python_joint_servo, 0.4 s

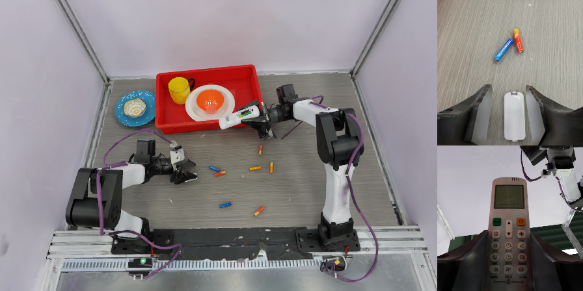R joints 12 124 84 -25 -83 116, 388 -42 175, -17 98 -10, -99 -17 1, 47. L joints -5 84 25 5 64 52, 245 140 49, 17 -92 -34, -98 -18 -2, 43. Camera -176 18 947, 50 3 -86, -1 -100 -4
right.servo_j([0.218, 2.160, 1.466, -0.438, -1.453, 2.016])
right.gripper.move(0.047)
left.servo_j([-0.085, 1.470, 0.445, 0.096, 1.125, 0.908])
left.gripper.move(0.043)

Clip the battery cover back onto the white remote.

right.gripper.move(0.036)
left.servo_j([-0.271, 1.393, 0.647, -0.378, 0.697, 0.939])
left.gripper.move(0.044)
